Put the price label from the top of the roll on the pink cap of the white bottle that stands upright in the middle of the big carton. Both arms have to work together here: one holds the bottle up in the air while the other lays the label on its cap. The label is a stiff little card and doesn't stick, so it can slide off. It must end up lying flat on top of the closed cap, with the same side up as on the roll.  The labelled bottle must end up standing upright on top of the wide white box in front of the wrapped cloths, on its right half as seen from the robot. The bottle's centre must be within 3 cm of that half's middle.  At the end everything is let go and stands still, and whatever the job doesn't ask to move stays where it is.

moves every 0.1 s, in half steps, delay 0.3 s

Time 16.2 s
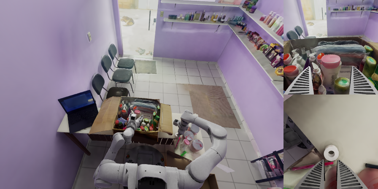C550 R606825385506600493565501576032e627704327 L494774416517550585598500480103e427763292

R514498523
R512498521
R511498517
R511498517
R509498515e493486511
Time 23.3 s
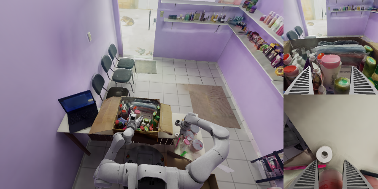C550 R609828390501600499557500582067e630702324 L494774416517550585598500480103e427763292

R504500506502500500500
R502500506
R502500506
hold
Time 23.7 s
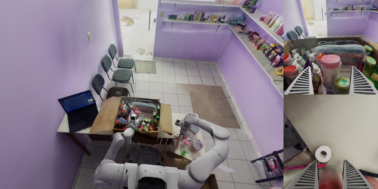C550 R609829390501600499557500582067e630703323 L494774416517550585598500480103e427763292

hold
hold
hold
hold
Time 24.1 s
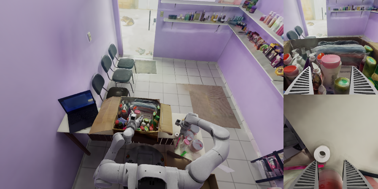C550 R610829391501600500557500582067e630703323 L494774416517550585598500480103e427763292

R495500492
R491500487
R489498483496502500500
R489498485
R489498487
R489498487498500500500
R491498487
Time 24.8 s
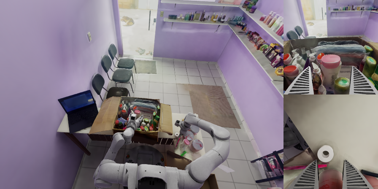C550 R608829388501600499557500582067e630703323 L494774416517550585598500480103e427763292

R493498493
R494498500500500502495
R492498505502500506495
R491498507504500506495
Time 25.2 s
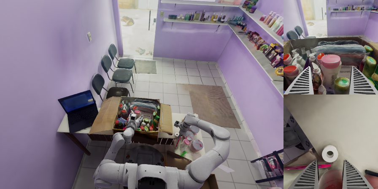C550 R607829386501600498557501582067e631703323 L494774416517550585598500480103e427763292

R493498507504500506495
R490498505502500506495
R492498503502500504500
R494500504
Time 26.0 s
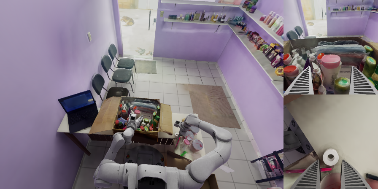C550 R604829387496600501556502583057e632703320 L494774416517550585598500480103e427763292

R494500502
R492500503502500504500
R492500505
R494500502
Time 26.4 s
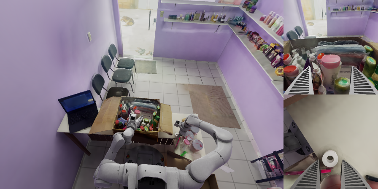C550 R604829388494600502557502582057e633704319 L494774416517550585598500480103e427763292

R492498505502500504500
R492498505
R494498502
R496498500
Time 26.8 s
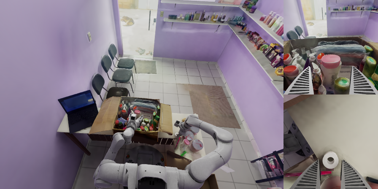C550 R603829389492600503557502582057e633704319 L494774416517550585598500480103e427763292

R496500500502500500495
R496500500502500500495
R496498498500500502495
R498498500500500500495
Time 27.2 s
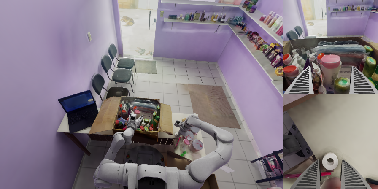C550 R603829389492600504557502582055e633704318 L494774416517550585598500480103e427763292

R500498502500500500495
R500500502500500500495
R500500502500500500495
R500500502500500500495
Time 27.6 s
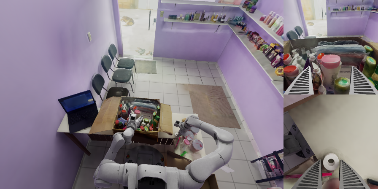C550 R602829389491600504556502583046e633704318 L494774416517550585598500480103e427763292

R500500500500500500495
R500500500500500500495
R500500500500500500495
R500500500500500500508
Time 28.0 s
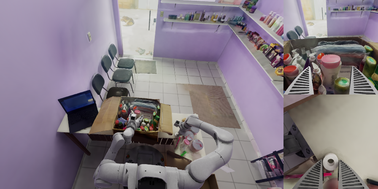C550 R602829389491600504556502582041e633704318 L494774416517550585598500480103e427763292

hold
hold
hold
R500494500
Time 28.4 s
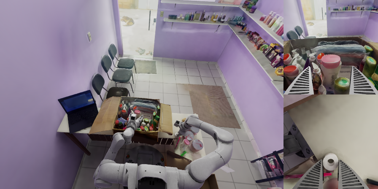C550 R602829389491600504557502582040e633704318 L494774416517550585598500480103e427763292

R500488500
R498490498
R496496498
R496498498
R494500500
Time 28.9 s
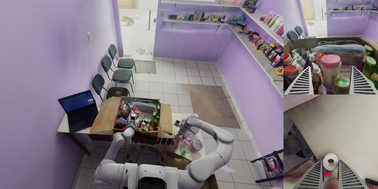C550 R602828389491600504556502583040e634704318 L494774416517550585598500480103e427763292

R494500500
hold
R500504498
R500506498
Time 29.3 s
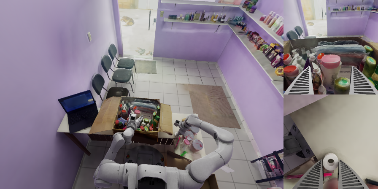C550 R601827390491600504557502582040e633703318 L494774416517550585598500480103e427763292

R500506498
R500506498
R500506500
R500506500
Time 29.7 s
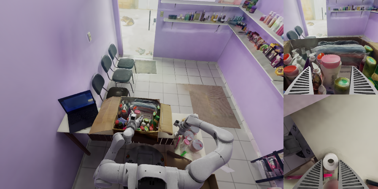C550 R601828389491600504556502583040e633704319 L494774416517550585598500480103e427763292

R498504500
hold
hold
hold
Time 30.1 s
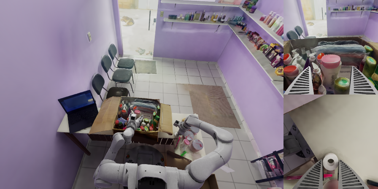C550 R601829389491600504557502582040e633704319 L494774416517550585598500480103e427763292

hold
R498502502
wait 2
R500500500500500500514
R500500500500500500514
R500500500500500500508
hold
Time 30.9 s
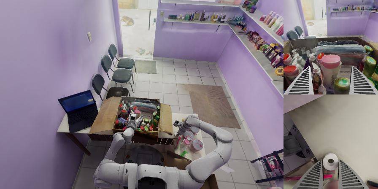C550 R601829389491600504556502582043e633704319 L494774416517550585598500480103e427763292

hold
hold
R508500495498500496515
R515498489496500494515
R521496486493500493508
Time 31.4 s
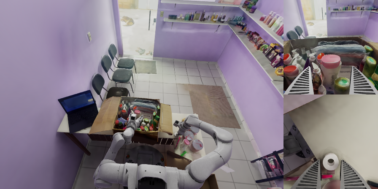C550 R601829389491600504556502582053e633704319 L494774416517550585598500480103e427763292

R517496491496500494500
R517498493497500492500
R519500490495500490500
R517498489495500492500
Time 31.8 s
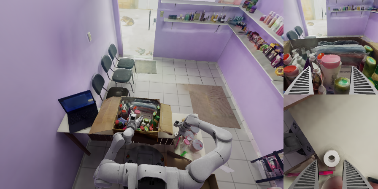C550 R602829388494600501557503582067e632704320 L494774416517550585598500480103e427763292

R515498491495500492500
R514500497
R512500505
R513500509
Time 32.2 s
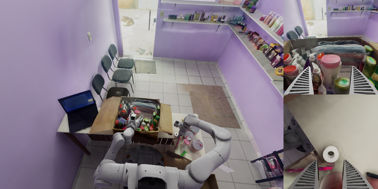C550 R605828386499600499557502582067e631703322 L494774416517550585598500480103e427763292

R509500509502500500500
R509500507
R510502505
R508502505
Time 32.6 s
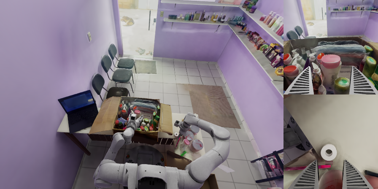C550 R607829387500600498557502582067e630703323 L494774416517550585598500480103e427763292

R508502503502498498500
R506502502
R506502502
R506502503
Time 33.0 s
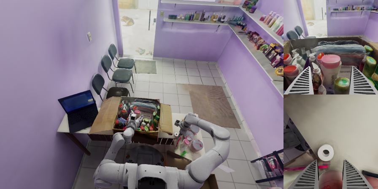C550 R608828389500600499557501582067e630703323 L494774416517550585598500480103e427763292

R506502502
R506502502
R508504501
R508504501
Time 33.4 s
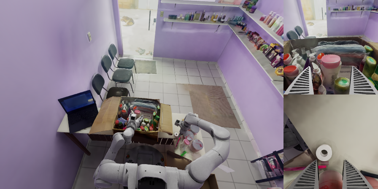C550 R608829389500600500557500582067e630703323 L494774416517550585598500480103e427763292

R506502500
R506502502
R506502502502500498500
R506502500
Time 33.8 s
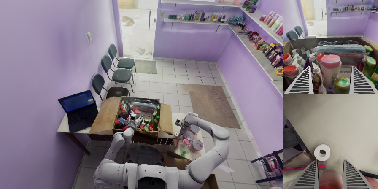C550 R609829390500600500557500582067e630703323 L494774416517550585598500480103e427763292

R504502496
R502502496
hold
hold
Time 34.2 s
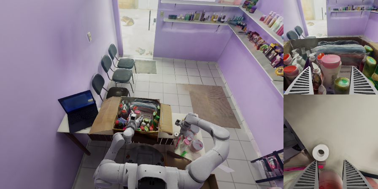C550 R610829391501600501557499582067e630703323 L494774416517550585598500480103e427763292

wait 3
R500502500
R500504500
R500504500
R498504500
R498504502
R498504500
R500506502
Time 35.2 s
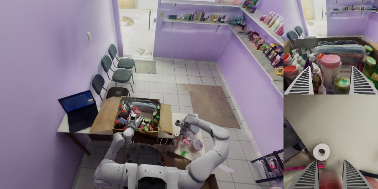C550 R610830390501600500557499582067e630704323 L494774416517550585598500480103e427763292

R498506502
R498506502
R498504502
R498502504
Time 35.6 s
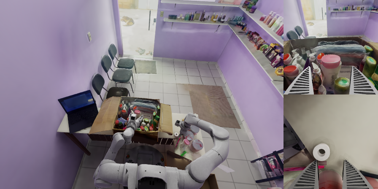C550 R610831390502600500557499582067e630704323 L494774416517550585598500480103e427763292

R498502504
hold
hold
R498500504
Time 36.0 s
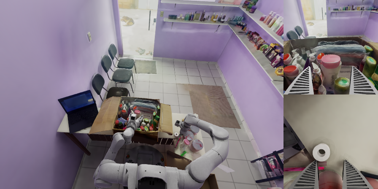C550 R610831390502600500557499582067e630705323 L494774416517550585598500480103e427763292

hold
hold
hold
hold
hold
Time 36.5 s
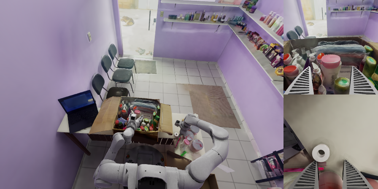C550 R610832390501600500557499582067e630705323 L494774416517550585598500480103e427763292

R500502500
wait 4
R500500500500500500495
R500500502500500500495
R500500500500500500494
R498500500500500500494
R498500498500500500494
R500500498500500500494
R502500498500500500494
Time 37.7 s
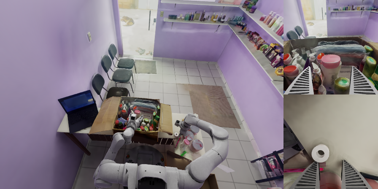C550 R610832391501600501557499582059e630705323 L494774416517550585598500480103e427763292

R502500500500500500494
R500500500500500500494
R500500500500500500494
R500500500500500500494
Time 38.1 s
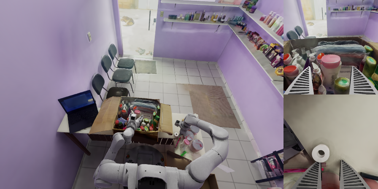C550 R609832391501600501557499582048e630705323 L494774416517550585598500480103e427763292

R500500500500500500494
R500500500500500500494
R500500500500500500494
R500500500500500500494
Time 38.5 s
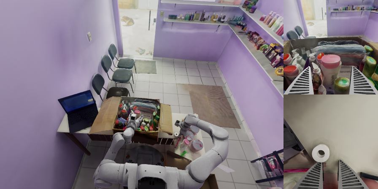C550 R609832391501600501557499582038e630705323 L494774416517550585598500480103e427763292

R500500500500500500494
R500500500500500500495
hold
hold
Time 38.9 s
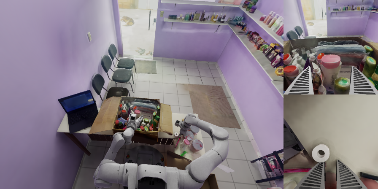C550 R609832391501600501557499582028e630705323 L494774416517550585598500480103e427763292

hold
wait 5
R500500500500500500540
R500500500500500500540
R500500500500500500525
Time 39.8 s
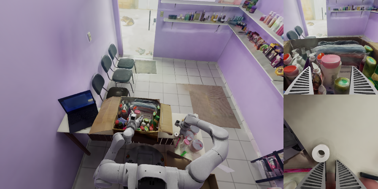C550 R609832391501600501557499582025e630705323 L494774416517550585598500480103e427763292

R500500500500500500507
hold
hold
hold
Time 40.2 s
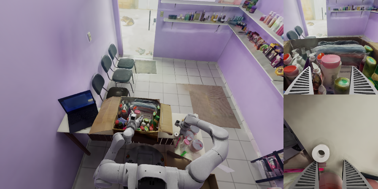C550 R609832391501600501557499582066e630705323 L494774416517550585598500480103e427763292

hold
hold
R500502500
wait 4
R500500502500500500495
R500500502500500500495
R500500500500500500494
R500500498500500500494
R500500500500500500494
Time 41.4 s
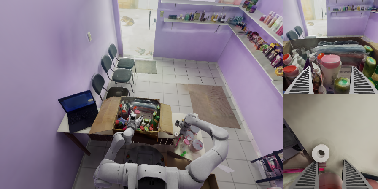C550 R609832391501600501557499582063e630705323 L494774416517550585598500480103e427763292

R500500500500500500494
R500500500500500500494
R500500500500500500494
R500500500500500500494
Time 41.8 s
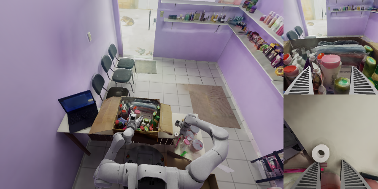C550 R609832391501600501557499582054e630705323 L494774416517550585598500480103e427763292

R500500500500500500494
R500500500500500500494
R500500500500500500494
R500500500500500500494
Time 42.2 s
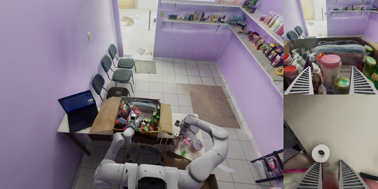C550 R609832391501600501557499582043e630705323 L494774416517550585598500480103e427763292

R500500500500500500494
R500500500500500500494
R500500500500500500494
R500500500500500500495
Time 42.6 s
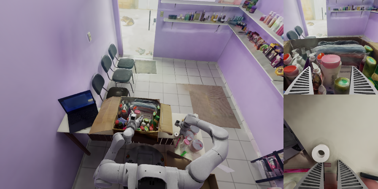C550 R609832391501600501557499582033e630705323 L494774416517550585598500480103e427763292

hold
hold
hold
hold
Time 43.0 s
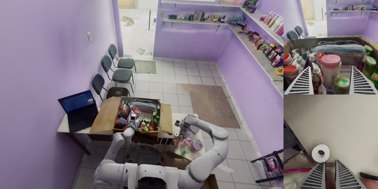C550 R609832391501600501557499582025e630705323 L494774416517550585598500480103e427763292

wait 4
R502496500
R502494498
R502494500500500500540
R504496500500500500540
R506498503500496498529
R507500507500492498511
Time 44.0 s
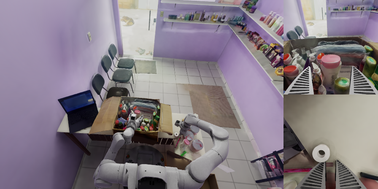C550 R609832390501600501557499582034e630705323 L494774416517550585598500480103e427763292

R503498512500490500505
R505498512500492500500
R505498512500492500500
R505498510500494500500
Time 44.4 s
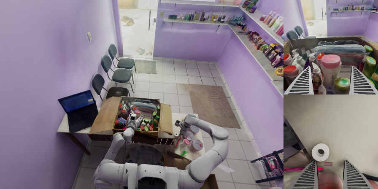C550 R610831391501600500554499584071e630705324 L494774416517550585598500480103e427763292

R505498508502496500500
R505498508502494498500
R504500506500494498500
R500498506500494500500
